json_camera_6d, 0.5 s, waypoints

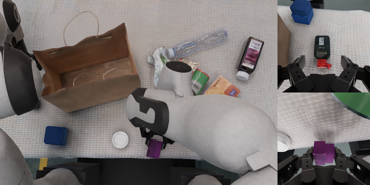R 58 173 939, -14 74 66, 97 23 -5, 40. L -397 -45 973, 8 80 59, -99 12 -2, 76. Camera 1010, 0 -21 -98
{"right": {"position": [0.058, 0.173, 0.939], "rotation": [0.187, -0.636, 0.749, 0.972, 0.230, -0.047], "gripper": 0.040}, "left": {"position": [-0.397, -0.045, 0.973], "rotation": [0.090, 0.582, -0.808, -0.992, 0.120, -0.024], "gripper": 0.076}}

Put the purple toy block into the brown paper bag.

{"right": {"position": [0.053, 0.147, 0.780], "rotation": [-0.286, -0.739, 0.610, 0.952, -0.291, 0.093], "gripper": 0.000}, "left": {"position": [-0.396, -0.044, 0.972], "rotation": [0.090, 0.582, -0.808, -0.992, 0.120, -0.024], "gripper": 0.076}}
